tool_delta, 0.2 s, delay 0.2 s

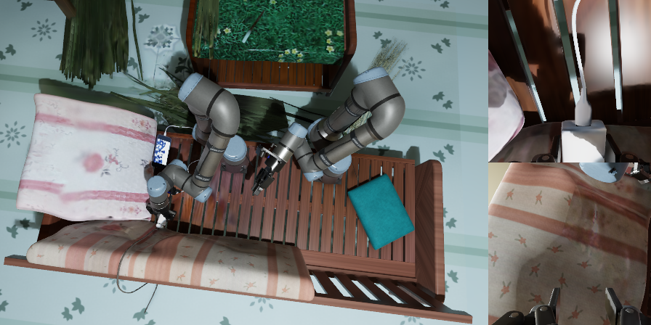R 46 1433 253, -57 29 -77, -17 87 45, 47. L -380 1658 164, -10 94 -33, 95 0 -30, 43. Camera 1750, 0 97 25, 100 0 0

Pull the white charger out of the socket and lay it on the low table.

R500500500500500500499 L501500501500501501457
